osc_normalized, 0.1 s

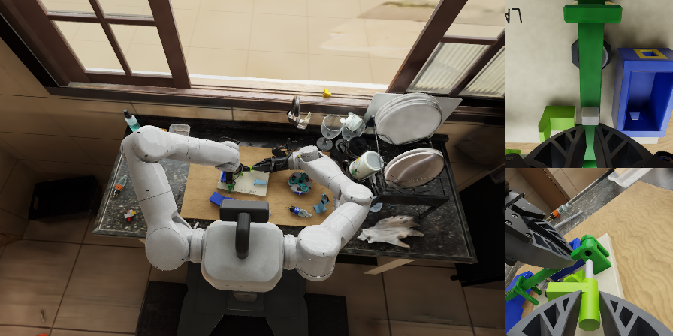R 434 -17 54, -8 96 -27, 80 -10 -60, 14. L 414 75 57, 28 -4 -96, 11 99 -1, 12. Camera -178 -25 1209, 47 2 -88, 6 -100 1

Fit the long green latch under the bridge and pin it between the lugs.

[0.003, 0.004, -0.001, -0.019, 0.006, 0.001, 1.00, 0.005, 0.001, -0.004, 0.003, -0.005, 0.002, 1.00]
